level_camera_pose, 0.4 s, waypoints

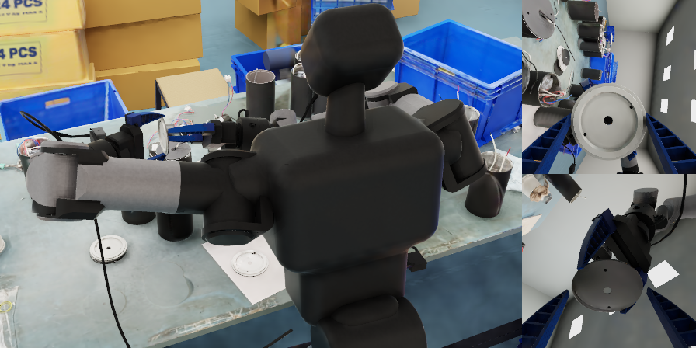R -212 831 1275, -96 -16 -25, 29 -66 -70, 102. L -230 831 1263, 66 12 74, 0 -99 16, 93. Camera 1163, 0 60 80, 100 0 0
R447708569404484475529434430102 L442708566566512574500401516093

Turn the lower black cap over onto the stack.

R455702572404484475529434430102 L434702563566512574500401516083
